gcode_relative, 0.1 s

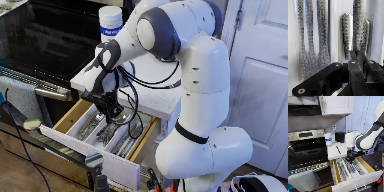R 424 241 -70, -13 4 -99, 56 83 -4, 8. Camera -460 228 840, 74 -11 -66, -14 -99 1

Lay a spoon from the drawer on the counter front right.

G91 G1 X0.5 Y-0.5 Z-0.4 A-0.3 B-0.2 C0.1 S0.0
